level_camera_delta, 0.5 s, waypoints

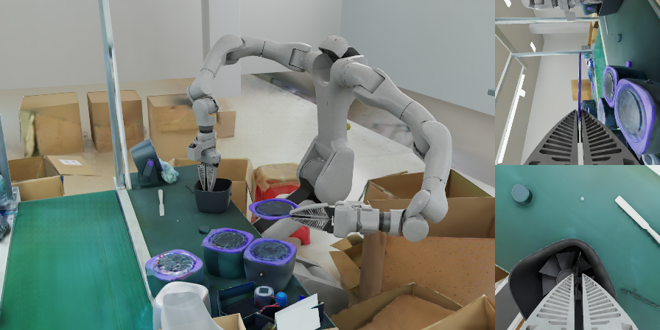R -158 778 1853, 1 100 0, -81 1 58, 11. L 136 638 1324, -98 0 17, 0 100 0, 4. Camera 858, 0 34 94, 100 0 0

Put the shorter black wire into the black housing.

R499426502500500500502 L500500500500500500496
